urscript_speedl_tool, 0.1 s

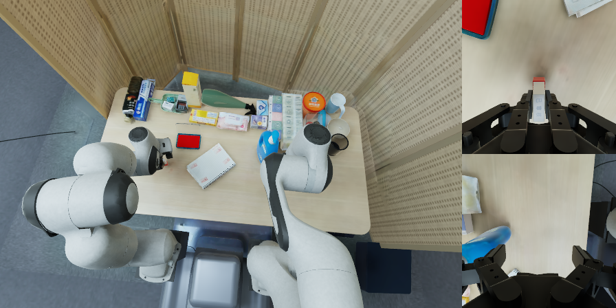R 232 864 240, 1 100 -3, -11 -3 -99, 85. L -326 1109 354, 0 100 0, 26 0 -97, 15. Camera 1156, 2 94 34, 100 -2 0

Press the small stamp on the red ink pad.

speedl(in_tool([0.000, 0.000, 0.000, 0.00, 0.00, 0.00]), a=5) # right
rq_move(0) # right
speedl(in_tool([0.000, 0.000, 0.000, 0.00, 0.00, 0.00]), a=5) # left
rq_move(254) # left
